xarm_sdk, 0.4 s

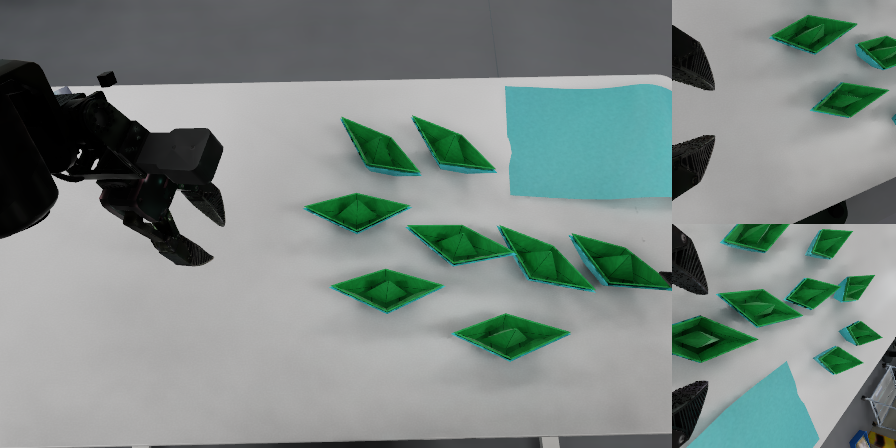R 447 -423 136, 36 59 -72, 85 -52 -1, 79. L 452 165 152, -9 -38 -92, -98 22 0, 44. Camera 152 1 857, 42 1 -91, 1 -100 0
right.set_servo_cartesian([447.2, -422.7, 136.3, -179.3, -43.8, 58.0])
right.set_gripper_position(708)
left.set_servo_cartesian([451.7, 164.7, 151.8, 179.9, -23.0, -102.7])
left.set_gripper_position(397)

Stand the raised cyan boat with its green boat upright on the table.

right.set_servo_cartesian([436.5, -439.7, 151.2, -179.6, -43.6, 58.3])
right.set_gripper_position(713)
left.set_servo_cartesian([451.7, 164.8, 151.8, 179.9, -23.0, -102.7])
left.set_gripper_position(408)
